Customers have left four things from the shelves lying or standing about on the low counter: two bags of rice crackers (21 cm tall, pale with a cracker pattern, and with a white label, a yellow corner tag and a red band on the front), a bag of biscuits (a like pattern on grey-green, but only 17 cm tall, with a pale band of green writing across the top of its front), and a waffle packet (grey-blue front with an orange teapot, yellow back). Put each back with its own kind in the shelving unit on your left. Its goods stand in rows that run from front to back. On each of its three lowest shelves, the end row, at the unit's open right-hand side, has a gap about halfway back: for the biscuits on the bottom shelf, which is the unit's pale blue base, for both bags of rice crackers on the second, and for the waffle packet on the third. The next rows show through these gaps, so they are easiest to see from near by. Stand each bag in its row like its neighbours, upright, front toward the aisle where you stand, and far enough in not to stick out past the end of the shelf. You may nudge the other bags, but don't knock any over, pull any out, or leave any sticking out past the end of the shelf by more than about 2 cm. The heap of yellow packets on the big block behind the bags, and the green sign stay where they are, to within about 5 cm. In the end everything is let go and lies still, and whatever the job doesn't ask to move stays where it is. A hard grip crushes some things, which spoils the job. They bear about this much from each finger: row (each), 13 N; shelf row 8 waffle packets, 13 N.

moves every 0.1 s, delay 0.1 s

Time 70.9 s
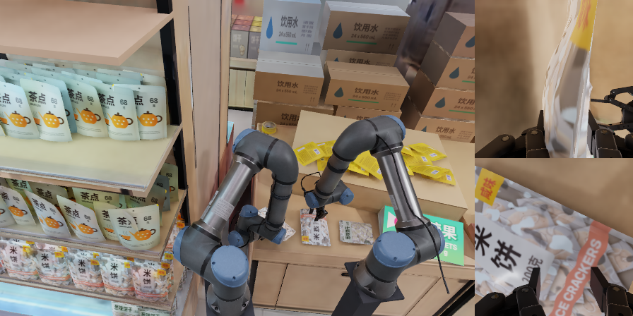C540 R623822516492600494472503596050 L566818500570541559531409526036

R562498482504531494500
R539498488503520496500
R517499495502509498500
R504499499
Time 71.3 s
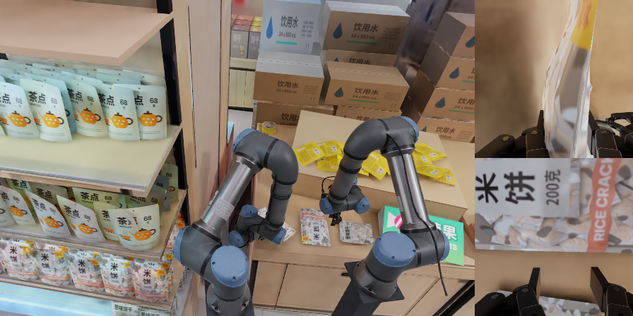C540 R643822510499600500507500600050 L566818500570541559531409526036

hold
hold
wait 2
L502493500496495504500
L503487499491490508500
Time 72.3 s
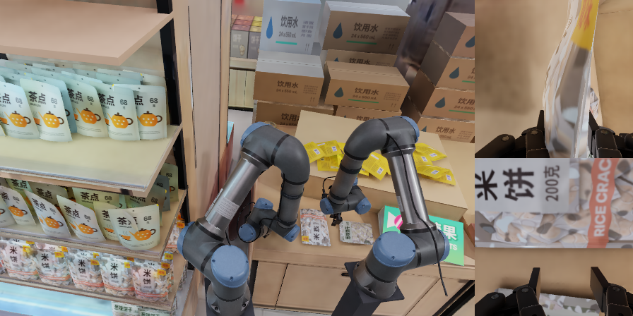C540 R644821510499600500508500600050 L565809498549559564539419544036

L481457485498486516500
L478453485500487516500
L475448485504488516500
L474446486505490516500
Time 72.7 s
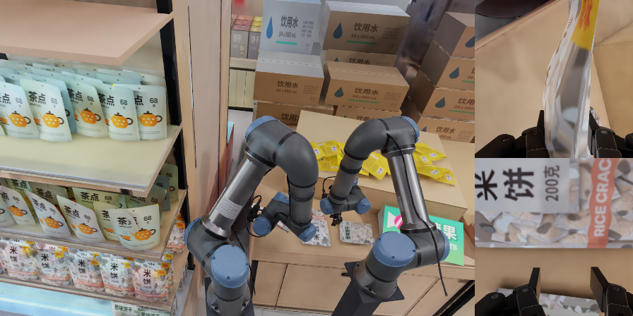C540 R644821510499600500508500600050 L558794493527567569546428552036

L475443488507491515500
L476442489508493513500
L477441491510494512500
L478441492511495511500
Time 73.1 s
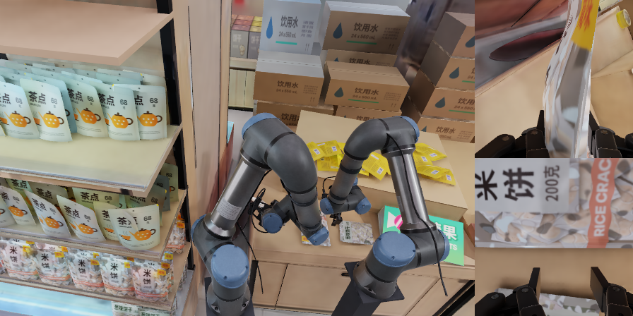C540 R644821510499600500508500600050 L547771488505562578554432550036

L487463496507497507500
L495485498503499503500
hold
hold
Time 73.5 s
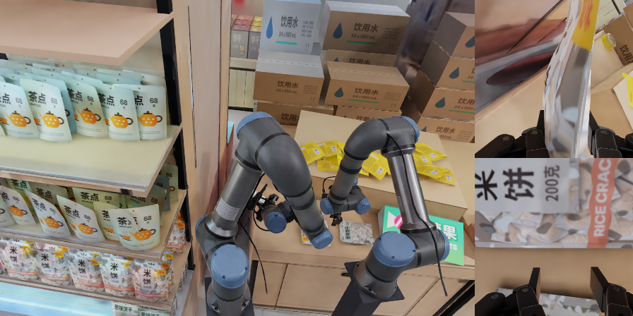C540 R644821510499600500508500600050 L544762487499557582557432547036

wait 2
L500503499499499501500
L496511497496498503500
L489524493493496505500
L481537488490493508500
L473546483487490512500
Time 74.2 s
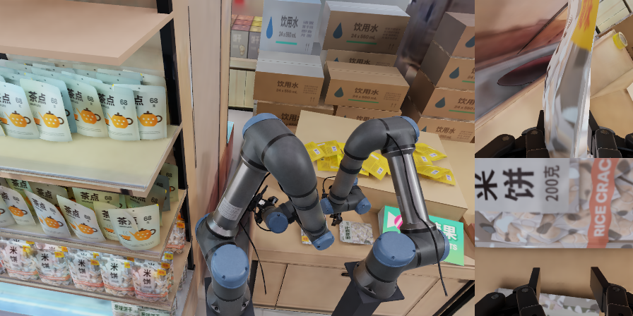C540 R644821510499600500508500600050 L540769485492562578558440555036

L465551478485487515500
L457553473484484518500
L449551468485482520500
L443547464487480523500
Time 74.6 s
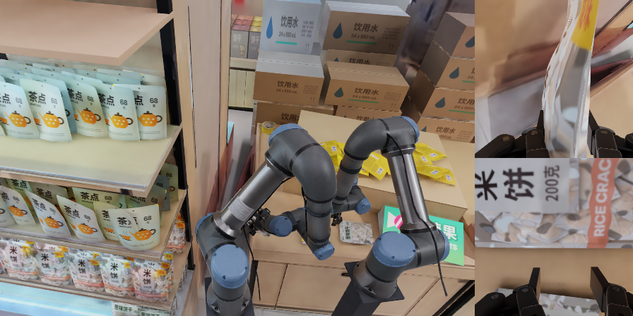C540 R644821510499600500508500600050 L526788476464571561556465575036

L438540461489479525500
L436532460492478527500
L437522460494479528500
L440514461496480529500
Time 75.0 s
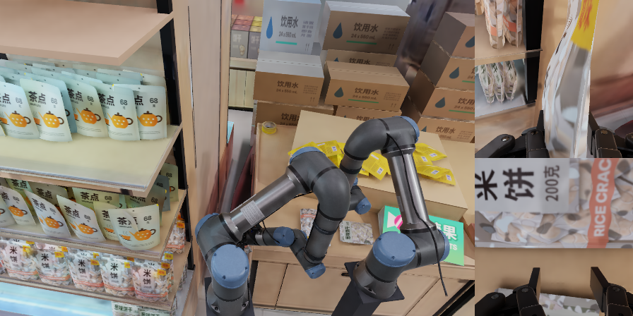C540 R644821510499600500508500600050 L505799464432561541543488589036

L446507464498483529500
L453502468500485527500
L461498472502489524500
L469496477502491521500
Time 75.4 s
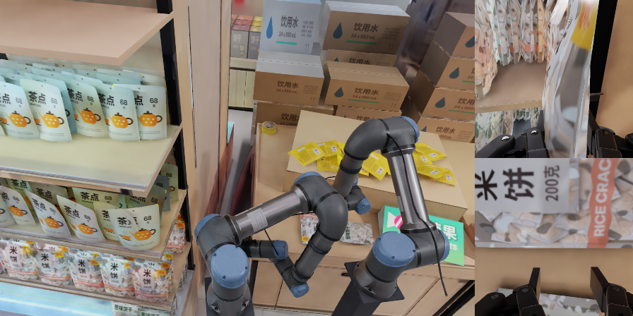C540 R644821510499600500508500600050 L486802452408532523525501597036

L478495483502494516500
L487497490501496510500
L494498495501499504500
L498500498
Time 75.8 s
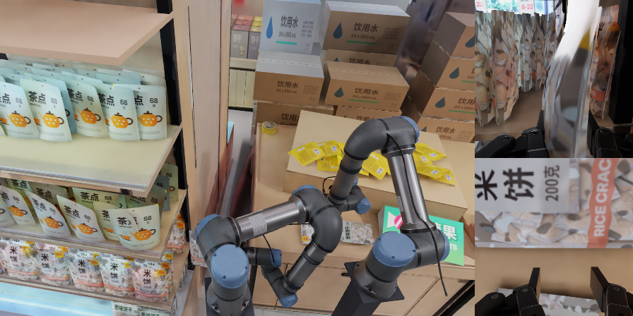C540 R644821510499600500508500600050 L479801446403514517518503598036

hold
hold
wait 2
L493500500
L488501501
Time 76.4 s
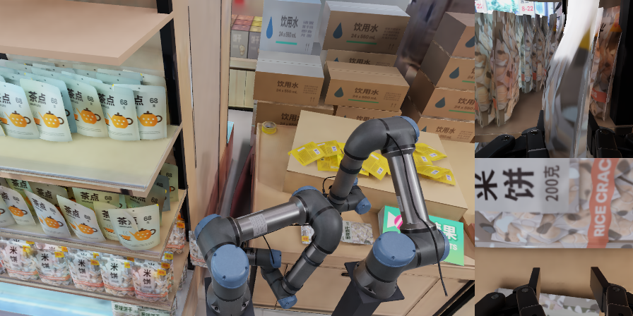C540 R644821510499600500508500600050 L478801446403514517518503598036

L483502502
L483502502
L483502501
L483501501
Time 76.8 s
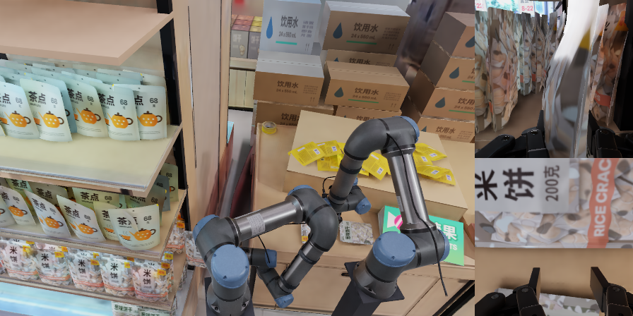C540 R644821510499600500508500600050 L473801447403514518518503598036

L483502501
L485501501
L486501501
L485500502
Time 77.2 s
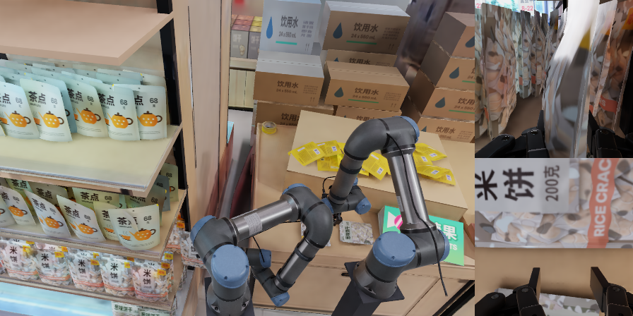C540 R644821510499600500508500600050 L467802447403514518518503598036

L483501503
L483501503
L484501502
L484500502
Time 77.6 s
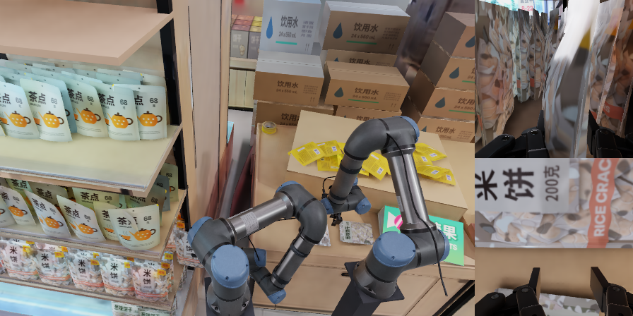C540 R644821510499600500508500600050 L462803448403514518518503598036

L483500502
L484500502
L484501502
L485501502
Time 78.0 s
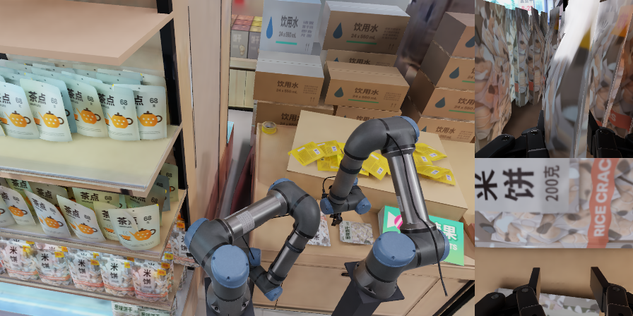C540 R644821510499600500508500600050 L456803449403514518518503598036

L483501502
L484501503
L483501503
L484501503
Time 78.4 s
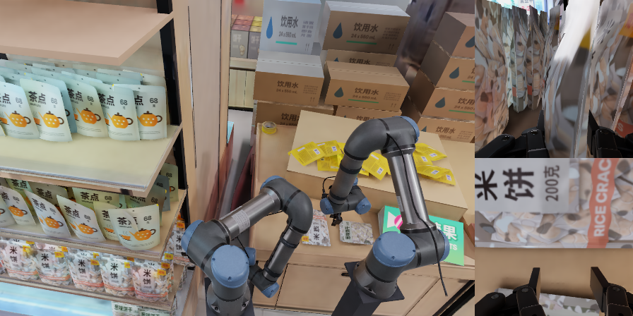C540 R644821510499600500508500600050 L450803450403514518518503598036

L484501502
L485501502
L485501503
L485501503
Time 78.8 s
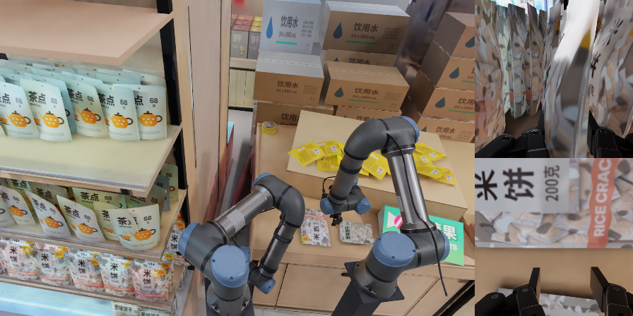C540 R644821510499600500508500600050 L444803451403514518518503598036

L484501503
L484501503
L485500504
L486500504
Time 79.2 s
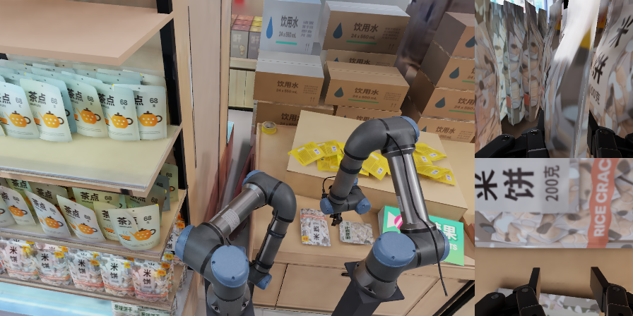C540 R644821510499600500508500600050 L439804452402514517518503598036

L488500503
L489501502
L490501502
L493500502
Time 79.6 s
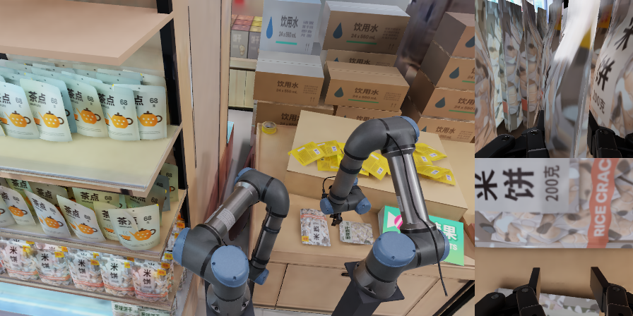C540 R644821510499600500508500600050 L434804453402514517518503598036

L494502502
L495503502
L494504502
L495504501
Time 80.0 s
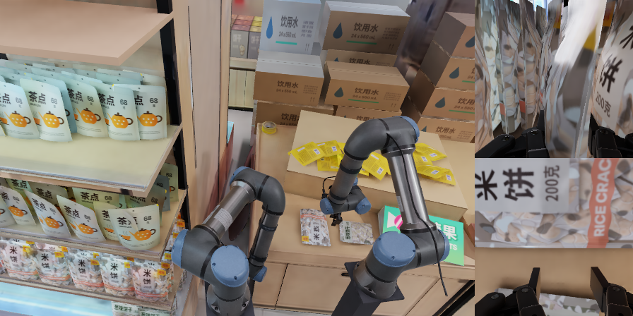C540 R644821510499600500508500600050 L432805453403514518518503598036

L497503500
L498501499
L499501499500499500508
L499501499500499500508
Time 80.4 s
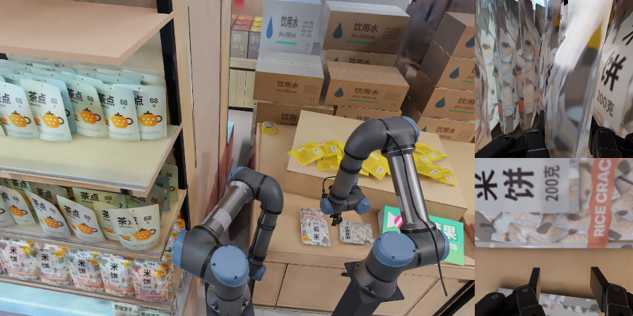C540 R644821510499600500508500600050 L431806454403514518518503598036

L500501500500499500508
hold
L508495498
L517490497
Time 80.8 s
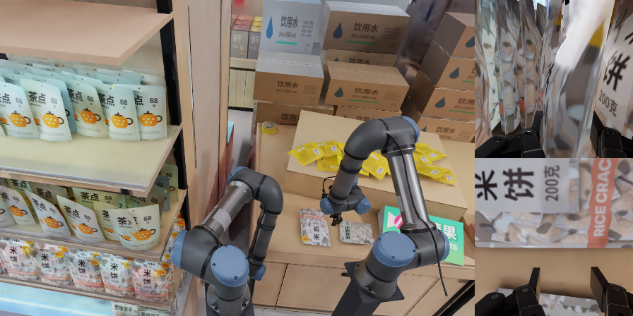C540 R644821510499600500508500600050 L431806453402514517517503598044

L515491498
L506496500
hold
hold
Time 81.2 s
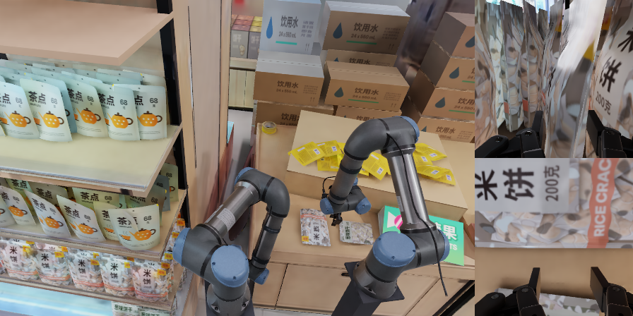C540 R644821510499600500508500600050 L435803453402514517517503598044

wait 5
L517489498
L534479495
L547471493
L546471493
L546471493500500500516
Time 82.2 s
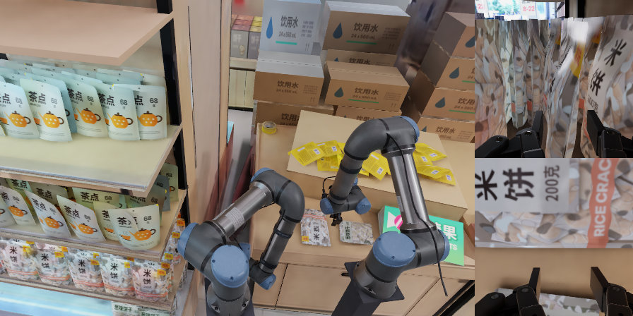C540 R644821510499600500508500600050 L447796451402514517517503598044

L546471493500500500516
L537476492502496494514
L529481493504491488500
L523485492505487484500
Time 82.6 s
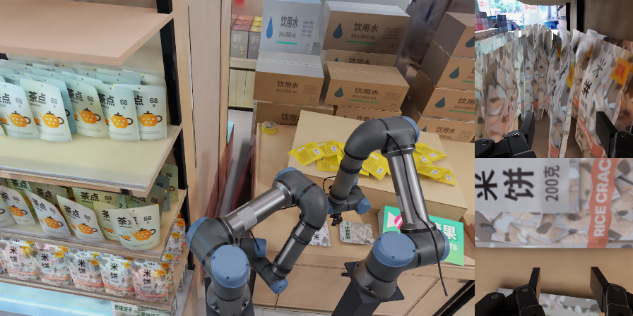C540 R644821510499600500508500600050 L462786448403518514514501599060

L523485492505487484500
L522483491504488484500
L522483491504488483500
L522483490504488482500
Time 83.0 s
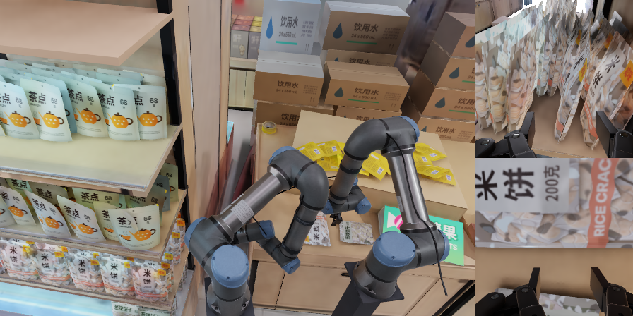C540 R644821510499600500508500600050 L470781445407537500498494600060

L522483489504489482500
L522482489504490482500
L522482489503490482500
L522481489503491481500
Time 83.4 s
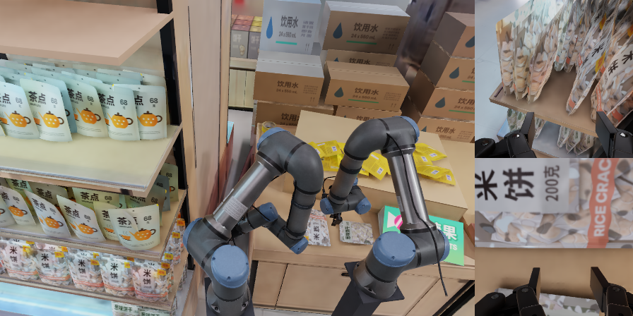C540 R644821510499600500508500600050 L480773441421560489480491598060

L522481488503492481500
L514488492502495488500
L506495496501497495500
hold
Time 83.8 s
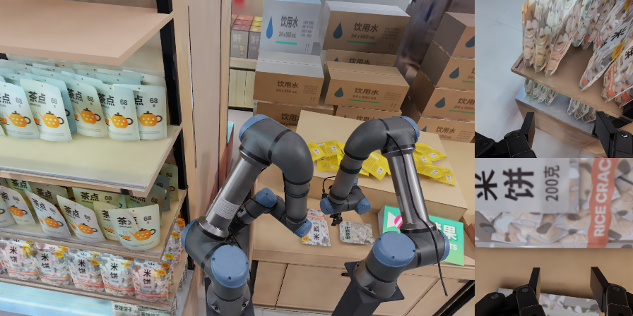C540 R644821510499600500508500600050 L485769438433573486472493596060

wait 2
L504505500501498498500
L516519502504493494500
L534539506508484488500
L555557512512476481500
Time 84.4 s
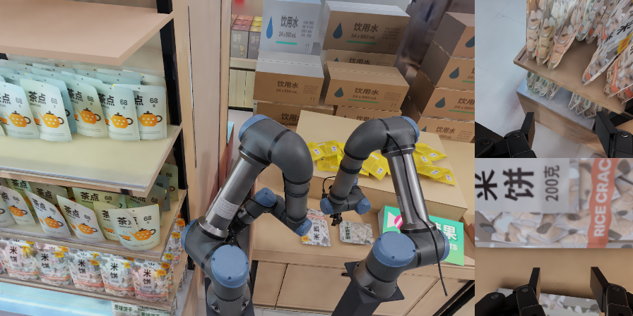C540 R644821510499600500508500600050 L489773438438577484466491594060

L574570520514468475500
L593578531514463470500
L607579544513459466500
L618573558511459463500
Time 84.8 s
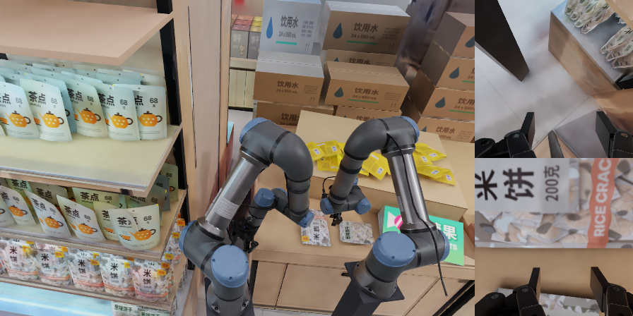C540 R644821510499600500508500600050 L523802449481596481424498565060

L622562570507459460500
L620548579504462458500
L611533583501467458500
L599517582499473459500
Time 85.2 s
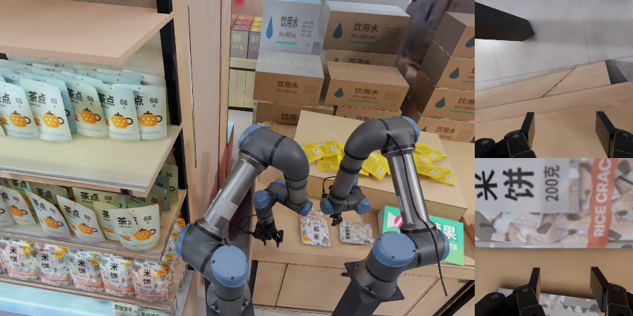C540 R644821510499600500508500600050 L562820472533594490410535528060

L583506577496479461500
L566497569495485464500
L549493557496490469500
L535491544497494475500
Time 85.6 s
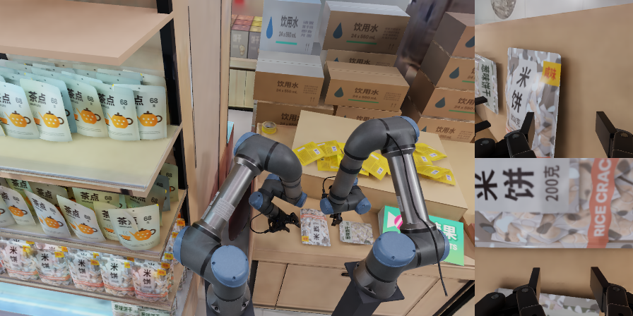C540 R644821510499600500508500600050 L595821502578563501437578503060

L523492530497497482500
L512495518498499489500
L504499507499500496500
hold
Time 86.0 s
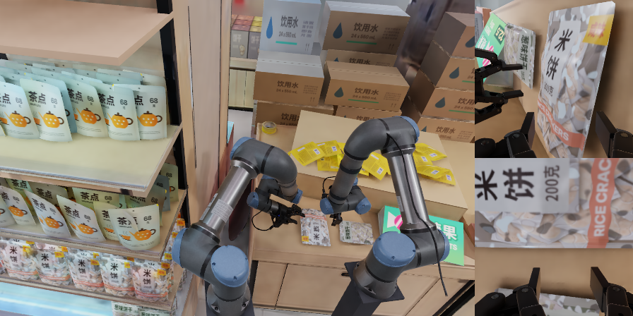C540 R644821510499600500508500600050 L601818510588548502452588499060

hold
hold
hold
hold
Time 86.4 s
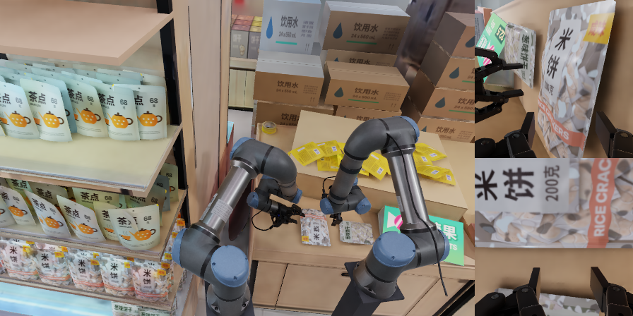C540 R644821510499600500508500600050 L601818510587549502451587499060

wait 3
R497503500 L502503500
R495506499 L503507500
R493509499 L504509500
R493509499 L504509499
R492509500 L504509499
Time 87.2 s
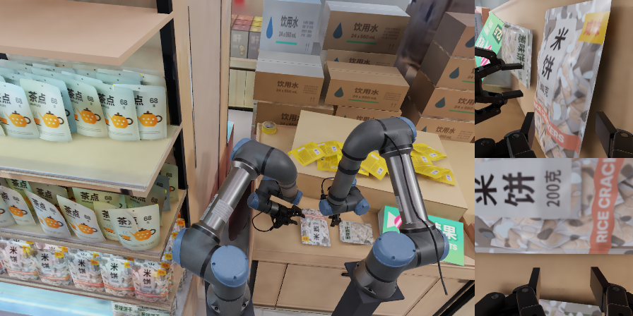C540 R642823509499600500508500600050 L602821510587549502451587499060

R492509499500501500500 L504509499
R493510499 L503509500500499500500
R493509499 L504509499
R493509500 L504509499
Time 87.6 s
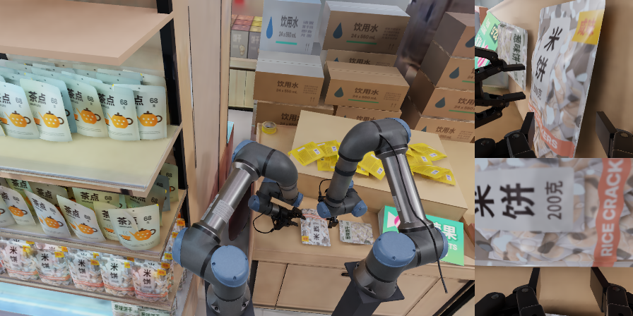C540 R639826509499600500509500600050 L603824510587549502451587499060

R495506500 L503506499
R498504499 L503502500
L503500499
L507500499
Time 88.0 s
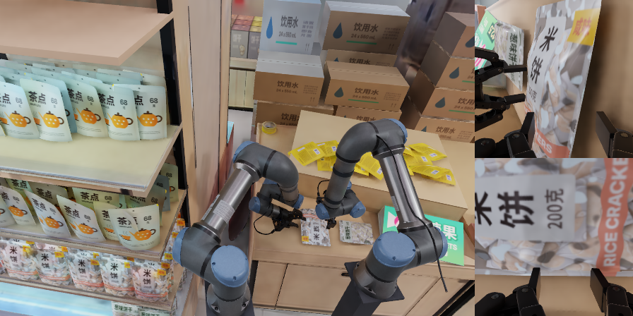C540 R638828509499600501509499600050 L604826510587549503451587499060

L509500499
L511500499
L511500499
L512500499
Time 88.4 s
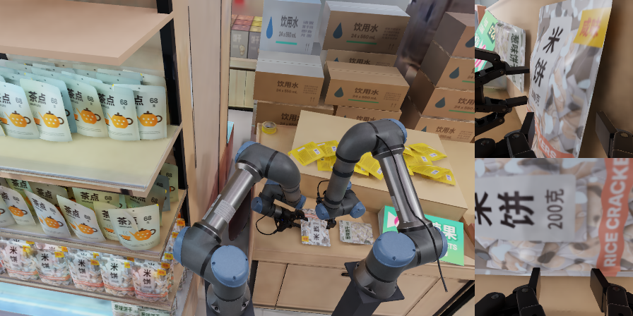C540 R638828509499600501509500600050 L607826510587549503451587499060

L512500499
L508500499
R500496500 L504500499
R501492500
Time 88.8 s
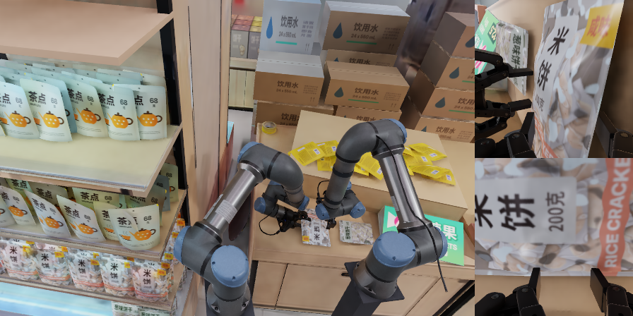C540 R638828509499600500509500600050 L610826510587549503451587499060

R502489501
R505494501
R508498501
R511501500
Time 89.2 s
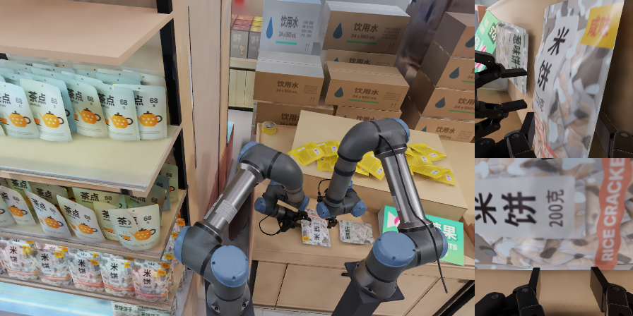C540 R639826509499600500509500600050 L611826509587549503451587499060

R511502500
R511503499
R509502499
R505505500
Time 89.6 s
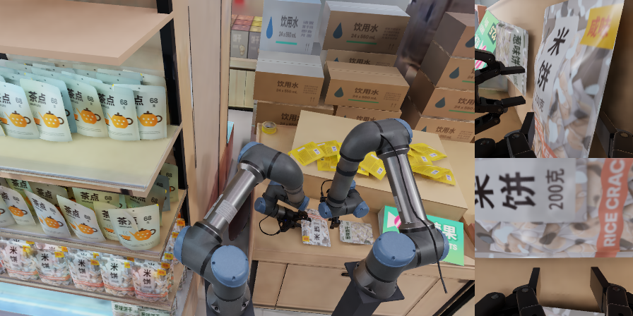C540 R643827509499600500509500600050 L611826509587549502451587499060

R501508500
R499511501
R498510501
R498510501
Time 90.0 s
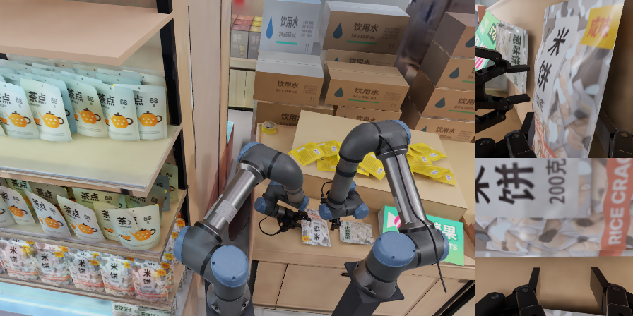C540 R643830509499600500509500600050 L611826509587549502451587499060

R495507501500501503500 L500499500500500499500
R492505501500501504500
R491504501500501505500 L500498500500500498500
R492504501500501504500 L500498501500500498500
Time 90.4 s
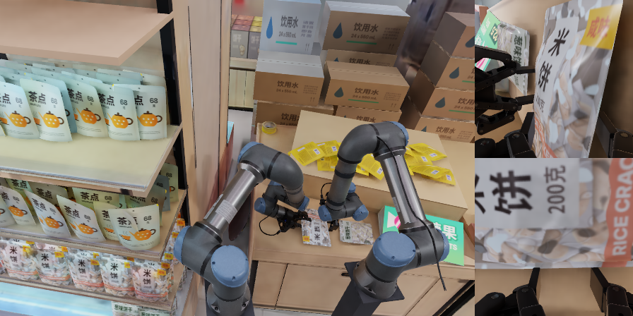C540 R642832509496600500510500600050 L611826509588548502452588499060

R492503501501501504500 L500498501
R493502501501501504500 L500499501500500498500
R494502501501500503500
R495501500500500503500 L500499500
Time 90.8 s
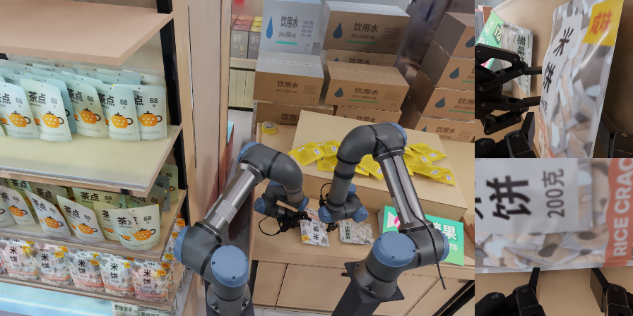C540 R639833509491600501511500599050 L611825509589546502454589499060

R495501501500500503500 L500499500500500498500
R494500501500501504500
R495500501500501504500 L502498501
R495499501500500503500 L501499499
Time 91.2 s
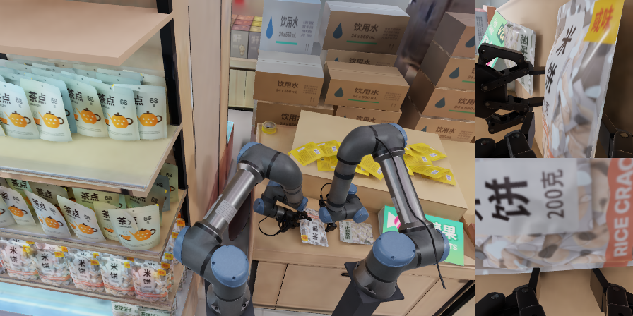C540 R637834509487599501511500599050 L611825509590544502456590499060

R496500501501500502500 L502499500500500498500
R496500501501500502500 L502498500
R497500501 L503497500
R497500500500500503500
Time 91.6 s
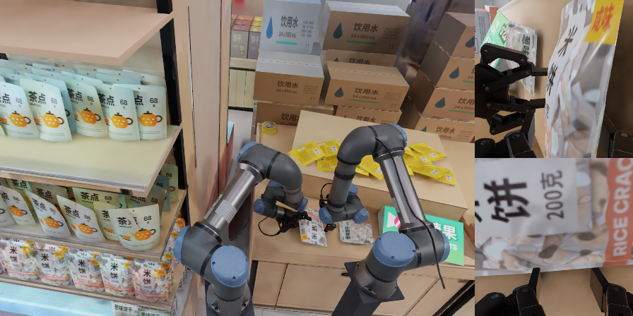C540 R636834509484599502511500599050 L612825509590543502457590499060

R497500501
R497500501 L502498500501500498500
R497499501500500502500 L502498500
R497499501 L502497500
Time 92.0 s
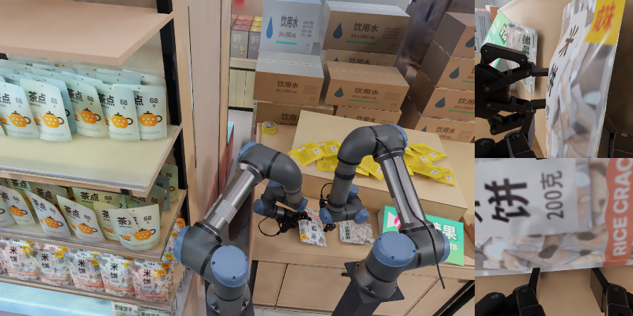C540 R635834509482598502512500599050 L612825509590543503457590499060

R496500501500500503500 L502498500
R496500501 L502498501500500499500
R496500501501500502500 L502498501
R498499501500500502500
